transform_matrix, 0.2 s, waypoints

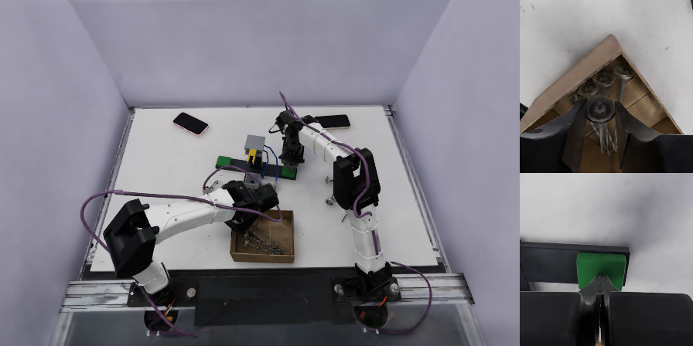R 425 -105 42, 26 -3 -97, -17 -99 -2, 0. L 186 64 91, 36 20 -91, 75 -65 15, 31. Camera -158 15 926, 53 -1 -85, -2 -100 0
right matrix: 0.951 -0.167 0.261 0.425 -0.166 -0.986 -0.027 -0.105 0.261 -0.018 -0.965 0.042; gripper: 0.000
left matrix: 0.564 0.745 0.356 0.186 0.732 -0.651 0.202 0.064 0.382 0.147 -0.912 0.091; gripper: 0.031

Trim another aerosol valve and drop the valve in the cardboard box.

right matrix: 0.953 -0.169 0.252 0.425 -0.166 -0.986 -0.033 -0.105 0.254 -0.010 -0.967 0.031
left matrix: 0.540 0.757 0.368 0.192 0.771 -0.620 0.145 0.052 0.338 0.205 -0.918 0.091; gripper: 0.000
